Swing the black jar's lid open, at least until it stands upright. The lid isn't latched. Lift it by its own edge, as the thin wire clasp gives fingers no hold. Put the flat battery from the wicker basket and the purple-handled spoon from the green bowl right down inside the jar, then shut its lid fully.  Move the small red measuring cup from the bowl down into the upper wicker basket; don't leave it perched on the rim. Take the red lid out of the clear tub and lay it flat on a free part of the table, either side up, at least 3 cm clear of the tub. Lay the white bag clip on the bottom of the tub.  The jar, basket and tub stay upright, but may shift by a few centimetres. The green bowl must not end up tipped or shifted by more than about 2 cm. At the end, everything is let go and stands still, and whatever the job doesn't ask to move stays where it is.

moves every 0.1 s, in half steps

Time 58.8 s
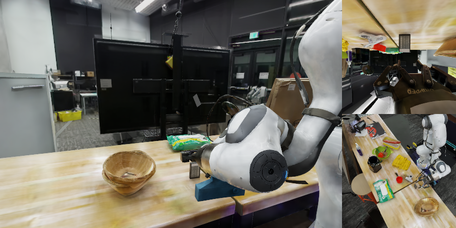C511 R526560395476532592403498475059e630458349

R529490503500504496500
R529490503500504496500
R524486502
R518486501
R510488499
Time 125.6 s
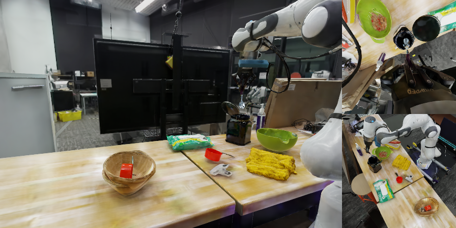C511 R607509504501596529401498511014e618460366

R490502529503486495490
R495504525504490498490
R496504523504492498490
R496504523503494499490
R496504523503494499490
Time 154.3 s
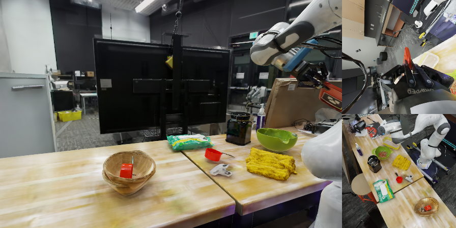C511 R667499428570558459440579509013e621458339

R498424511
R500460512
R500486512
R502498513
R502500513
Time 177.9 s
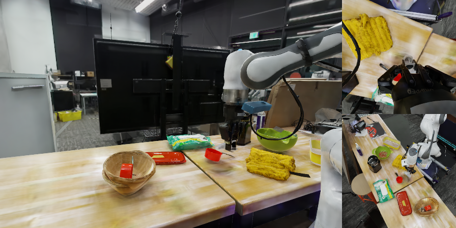C511 R565559408499600499421498439032e657468336

R563482603505586496490e432474458
R576482613506598494490e415470463
R590484621506606494490e402466469
R607486623504614493490e394464480
R623488623502620492490e387464493
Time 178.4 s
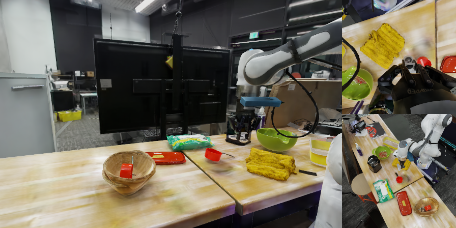C511 R584556427499600500400499498032e647465327

R638490618502626492490e386464506
R650494612501630494490e387466520
R661496601501630494490e392470535
R672498590500632496490e400472549
R680500576499630495490e410474561
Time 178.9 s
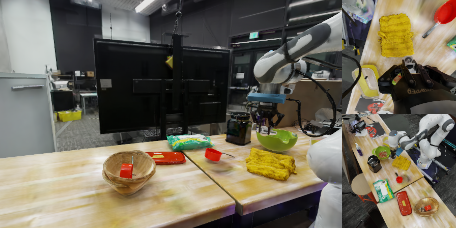C511 R617554443501600501430500572032e630461326

R683502563498628496490e422478571
R683504550499626497490e436480579
R680508536499622497490e451484582
R673510523498616499490e464486583
R663510513498608499490e477490581
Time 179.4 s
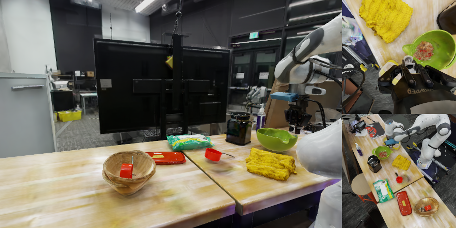C511 R654554446501600500501500600032e620459334

R650510508499598502490e487492578
R634512503499588502490e498494572
R617512500499578502490e503496566
R596512502500564500490e508496558
R573510505500550500490e509498549
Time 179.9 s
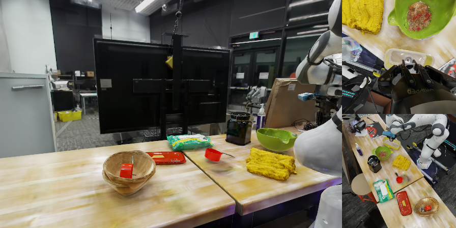C511 R679555441500600500549500587032e618458341

R546510512498536499490e509498540
R524508518498522499490e509498533
R509506524498514499490
R502506524500508500490
R502506524500506500490
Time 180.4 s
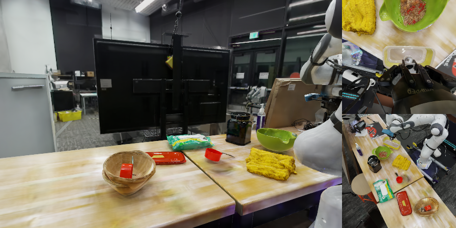C511 R683555440500600500558500582032e618458343

R503506523
R504506521
R503506518
R504506514
R502504508
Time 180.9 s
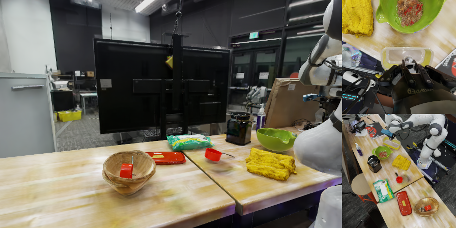C511 R683556443500600500560500580032e619458346

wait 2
R499498497
R498498496
R498498496
R498498496
R498498496
R498498496
R498498496
R498498496
R498498496
R498500496
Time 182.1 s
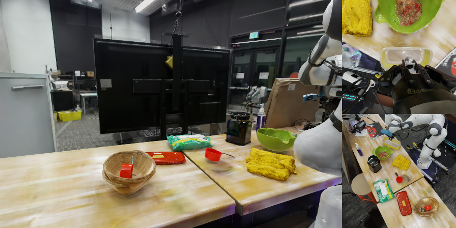C511 R683556444500600500560500580032e619458346

R498502496
R498502496
R498502496
R498502496
R498502496
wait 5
R500530500
R500560500
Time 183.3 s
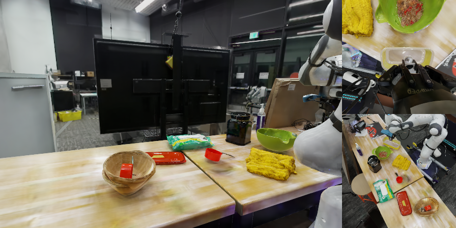C511 R683557443500600500560500580032e619458346

R502566501
R504578505
R507578508
R507574511
R507566511
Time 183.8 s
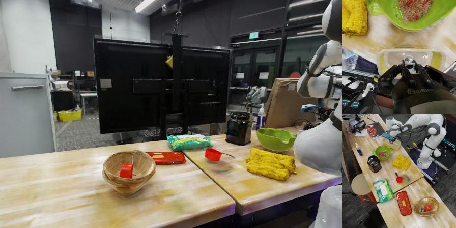C511 R682570442500600500560501580032e621458349

R507554511
R507544511
R507536511
R507532511
R507530511
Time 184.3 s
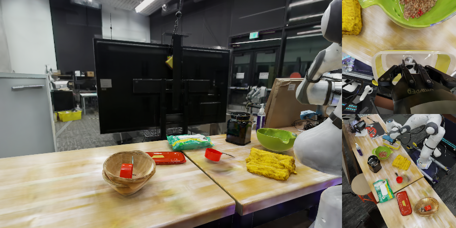C511 R682577442500600500560501580032e623458352

R507528511
R506528510
R506526510
R506522510
R506516510
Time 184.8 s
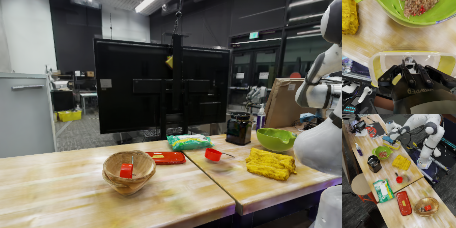C511 R682580442500600500560501580032e624458354

R506512510
R506508510
R506508510
R506508510
R505506507
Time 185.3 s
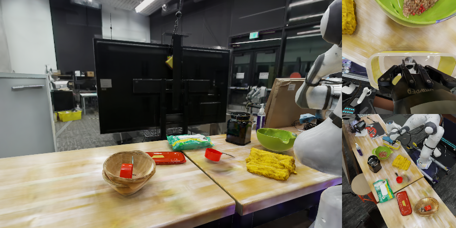C511 R683581442500600500560500580032e625458355

R503502506
R502500504
R502498504
R502498504
hold
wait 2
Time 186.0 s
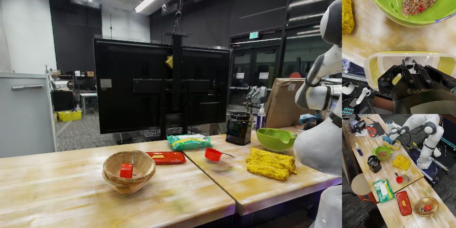C511 R683581443500600500560500580032e625458355

hold
hold
hold
R499500497500500500538
R499500497500500500538
R499500497500500500538
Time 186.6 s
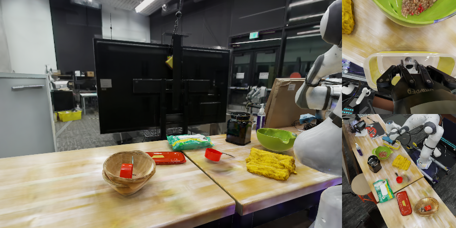C511 R683581443500600500560500580041e625458356

R499500497500500500530
R499500497500500500520
R499500497500500500511
hold
hold
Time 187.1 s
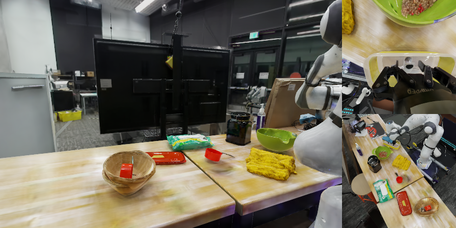C511 R683581443500600500560500580071e625458356

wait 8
R497474498
R497448498
R498414499
R500386500
R502370501
R502368501
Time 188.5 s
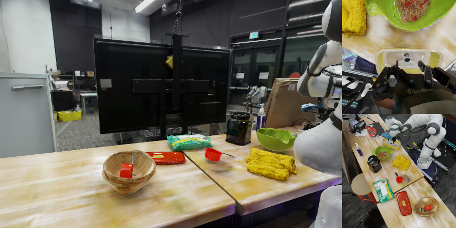C511 R683566443500600501559500580071e621458349

R502384501
R502404501
R503440502
R503470502
R505488503
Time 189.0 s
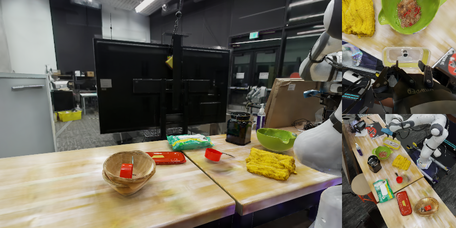C511 R683551443500600501559499581071e618458344

R505496503
R504496505
R504496505
R504496505
R504498505
R504500505
